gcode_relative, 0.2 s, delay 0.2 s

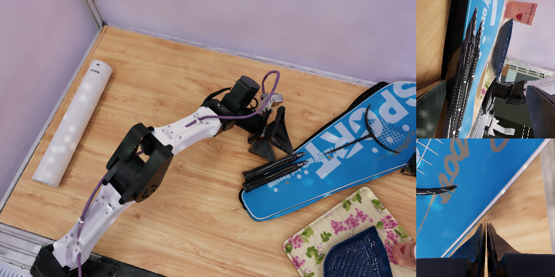R 486 -469 31, 38 -12 -92, -29 -96 0, 0. L 429 -119 57, -14 -95 -29, -1 -29 96, 86. Camera 145 6 745, 36 10 -93, 28 -96 0

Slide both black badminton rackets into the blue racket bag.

T2 G91 G1 X-2.6 Y-4.2 Z0.1 A0.0 B0.1 C-0.2 S86.8
